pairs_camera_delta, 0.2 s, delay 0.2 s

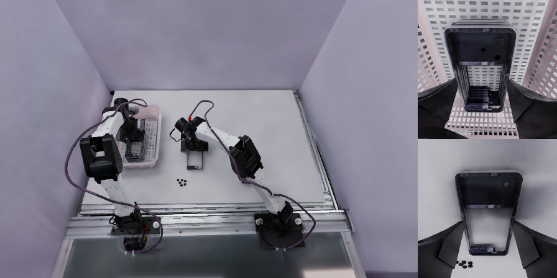R -69 64 1058, -1 28 96, 100 -1 2, 80. L -373 5 1044, -3 29 96, 100 -6 5, 80. Camera 961, 1 -52 -85

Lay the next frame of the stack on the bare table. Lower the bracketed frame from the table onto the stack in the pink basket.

R: position x=+1 y=+3 z=+3 rotation rx=-0.3 ry=-0.1 rz=+0.1 grip=-11 | L: position x=+0 y=+4 z=+7 rotation rx=-0.4 ry=+0.0 rz=+0.0 grip=-12
